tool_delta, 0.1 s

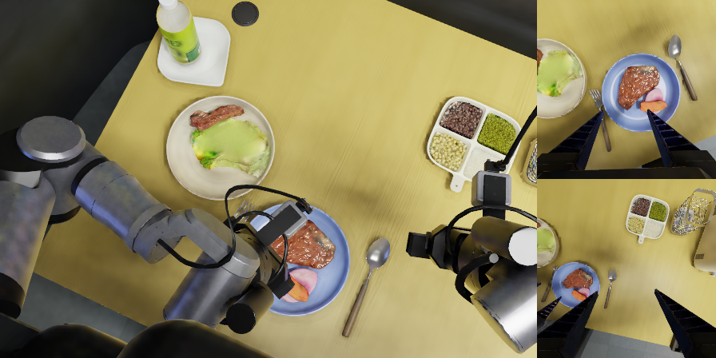R 273 775 75, 4 95 30, 99 0 -15, 102. L -1 904 76, 27 93 25, 67 1 -74, 82. Camera 1008, 0 98 21, 100 0 0

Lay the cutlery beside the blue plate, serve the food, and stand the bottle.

R500500500500500500501 L510440495500508499506
